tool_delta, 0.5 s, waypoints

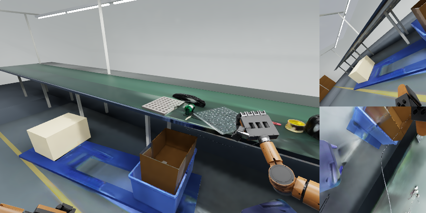R 438 467 730, -6 86 50, -63 36 -69, 36, tips -96 -78 145, -95 -113 148, -71 -130 146, -37 -90 43, -19 -109 34. L -498 783 492, -27 38 88, 96 7 26, 151, tips -94 46 167, -183 208 115, -159 231 111, -37 91 42, -18 109 35. Base. Camera 491, 0 40 92, 100 1 0

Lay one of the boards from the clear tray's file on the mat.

R502508501506497501499i500500500m500500500r500500500l500500500 L500500500t500500500i500500500m500500500r500500500l500500499
